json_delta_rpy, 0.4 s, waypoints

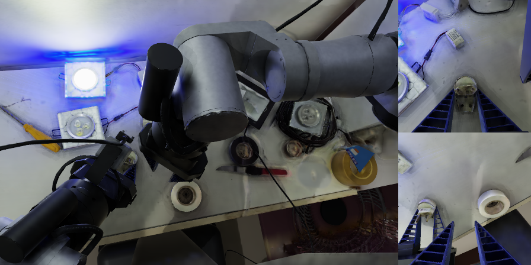R 183 -27 70, -19 13 -97, -66 -75 3, 36. L 224 44 14, 50 -44 -74, -67 -74 0, 36. Camera 135 6 623, 20 -20 -96, -17 -97 17

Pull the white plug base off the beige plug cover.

{"right": {"position": {"x": 30.1, "y": 18.5, "z": 0.1}, "rotation": {"roll": 6.6, "pitch": 5.5, "yaw": 0.8}, "grip": 0.36}, "left": {"position": {"x": -0.1, "y": -0.2, "z": 0.0}, "grip": 0.00}}
